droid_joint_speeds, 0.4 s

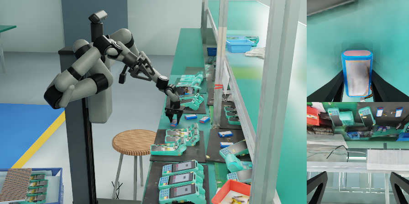R joints 51 70 127 -142 5 -67 -68, 280 -261 400, 80 -3 -60, 3 100 -1, 89. L joints -22 52 -55 -122 -44 39 -76, 370 141 17, 0 1 -100, -97 25 1, 36. Camera 448 -1751 828, -10 93 -34, 99 10 0

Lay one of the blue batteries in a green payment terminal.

[0.00, 0.00, 0.00, 0.00, 0.00, 0.00, 0.00, 0.01, -0.07, 0.06, -0.01, -0.13, 0.03, 0.04, -0.07, 0.73]
